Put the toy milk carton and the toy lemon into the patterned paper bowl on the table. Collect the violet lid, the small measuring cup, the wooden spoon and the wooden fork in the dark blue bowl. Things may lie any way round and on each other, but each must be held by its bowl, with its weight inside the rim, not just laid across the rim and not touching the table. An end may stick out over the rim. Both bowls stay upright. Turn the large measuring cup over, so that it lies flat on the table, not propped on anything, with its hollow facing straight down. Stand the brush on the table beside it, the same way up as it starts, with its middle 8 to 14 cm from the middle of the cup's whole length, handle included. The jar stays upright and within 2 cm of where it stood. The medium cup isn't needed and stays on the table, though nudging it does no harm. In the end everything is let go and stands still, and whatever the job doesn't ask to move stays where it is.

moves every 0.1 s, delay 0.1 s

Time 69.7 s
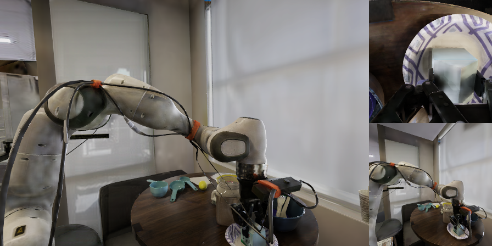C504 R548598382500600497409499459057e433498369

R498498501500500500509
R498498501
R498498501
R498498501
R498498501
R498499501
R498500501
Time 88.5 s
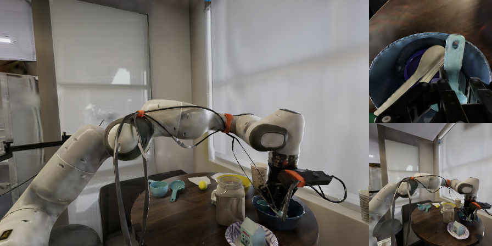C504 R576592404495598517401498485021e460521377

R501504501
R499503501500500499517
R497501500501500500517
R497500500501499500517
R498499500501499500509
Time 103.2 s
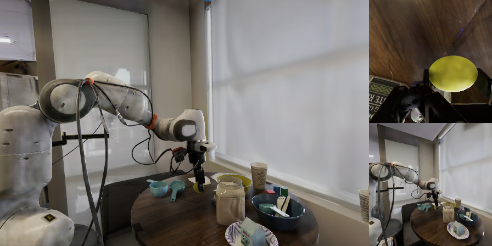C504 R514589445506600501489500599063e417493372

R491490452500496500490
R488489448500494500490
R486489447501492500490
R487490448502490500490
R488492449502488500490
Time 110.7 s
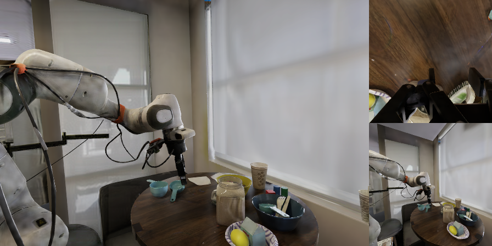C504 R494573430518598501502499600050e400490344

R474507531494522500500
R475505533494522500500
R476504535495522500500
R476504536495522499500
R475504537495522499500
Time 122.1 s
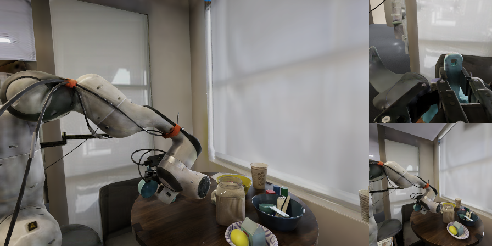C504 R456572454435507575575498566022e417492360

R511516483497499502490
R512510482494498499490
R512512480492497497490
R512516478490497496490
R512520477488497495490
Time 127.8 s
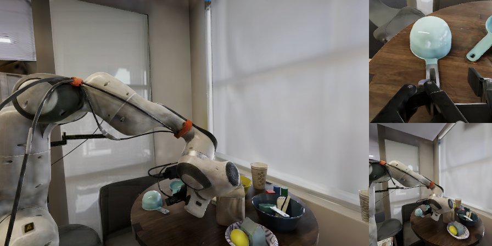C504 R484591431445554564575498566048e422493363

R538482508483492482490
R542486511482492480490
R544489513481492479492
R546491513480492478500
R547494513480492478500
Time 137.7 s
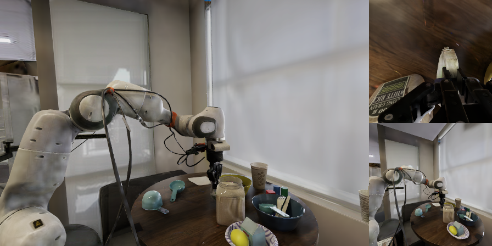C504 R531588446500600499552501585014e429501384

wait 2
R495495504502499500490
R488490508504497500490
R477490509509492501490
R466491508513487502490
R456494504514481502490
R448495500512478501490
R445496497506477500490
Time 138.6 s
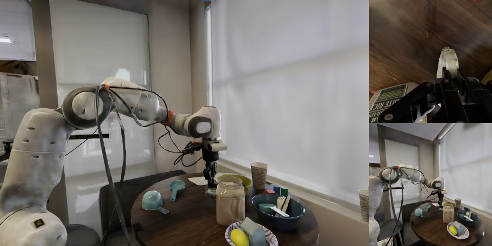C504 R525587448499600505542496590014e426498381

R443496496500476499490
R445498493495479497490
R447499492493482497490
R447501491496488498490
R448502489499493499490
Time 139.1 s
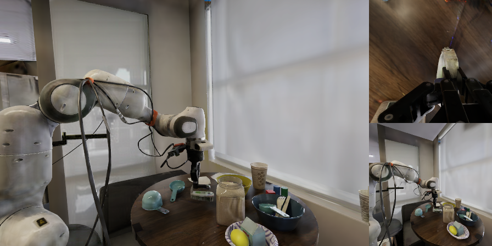C504 R506587447499600499518501598014e417493371

R451503487501497499490
R457503487
R463502489
R469504491
R475505493
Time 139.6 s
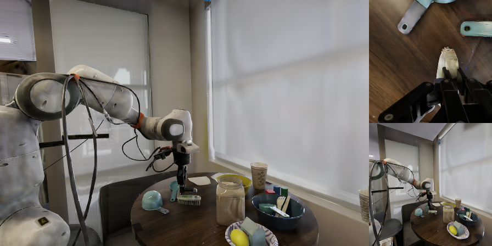C504 R492590443499600498516502599014e411491363

R479505495
R483504496
R487502497
R490502498
R492503499
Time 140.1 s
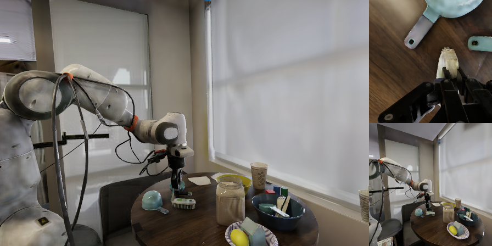C504 R488593441499600498516502599014e409490360

R494505500
R494506500
R494505500
R494504499
R494504499
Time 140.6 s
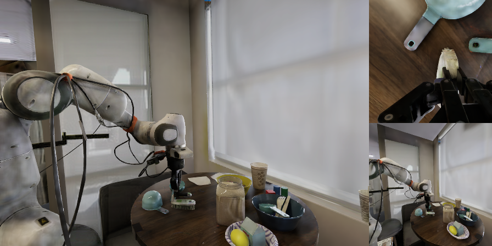C504 R488593441499600499516501599014e409490359

R494504499
R494504499
R494504499
R494504499
R494504499
R495504499500500500523
R495504499500500501523
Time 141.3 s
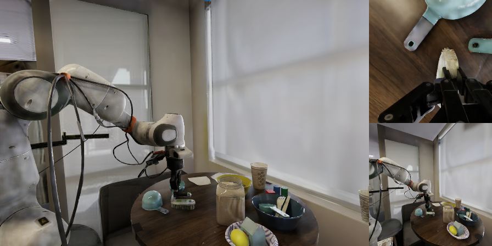C504 R487593441500600500515500599014e408490358

R495504499500500501523
R498501500501500500514
R502497501
R503495501
R502495501
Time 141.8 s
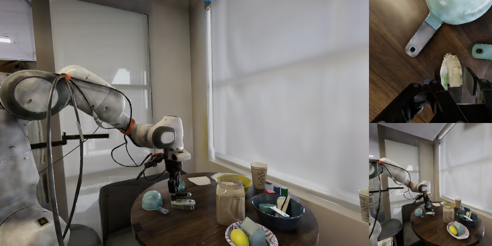C504 R486596441500600500515500599037e408490358

R501495501
R500496502
R500498502
hold
hold
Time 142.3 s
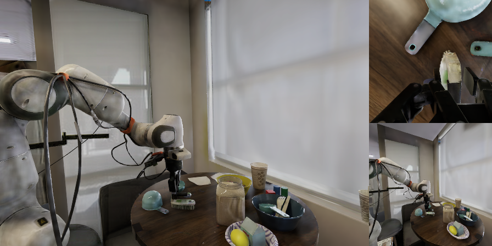C504 R486594441500600501516499599037e408490358

hold
hold
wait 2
R501490500
R501480500
R500466499
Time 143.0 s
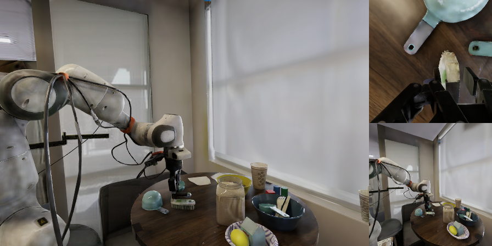C504 R487593442500600501516499599037e407490357

R499456498
R498450497
R497448496
R498448495
R498450495
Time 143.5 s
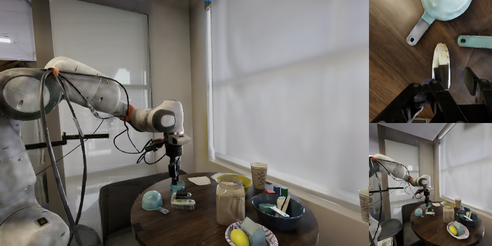C504 R487577443500600501515498599037e406490355

R499466495
R500481496
R500495496
R500501496
R499502496
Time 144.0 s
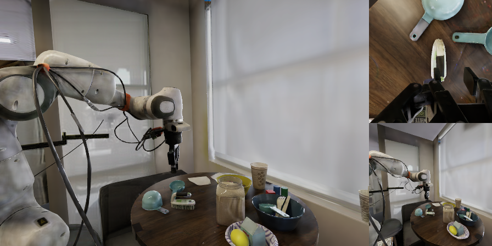C504 R486566442500600502515498599037e405490353

R500502496
R500501497
R501501498
hold
hold
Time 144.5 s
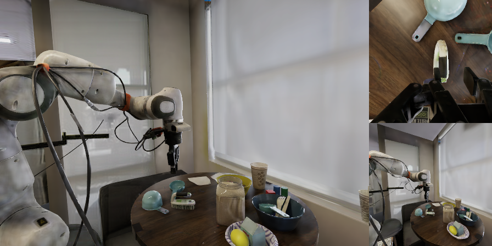C504 R486567441500600501515499599037e405490353

hold
hold
hold
hold
hold
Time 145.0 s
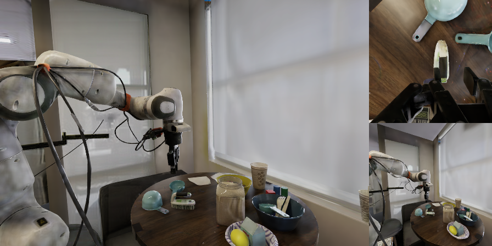C504 R486567441500600501515499599037e405490353

hold
hold
hold
hold
hold
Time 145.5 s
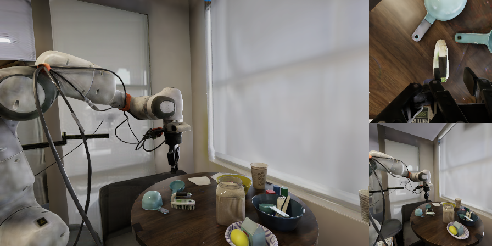C504 R486567442500600501515499599037e405490353

done
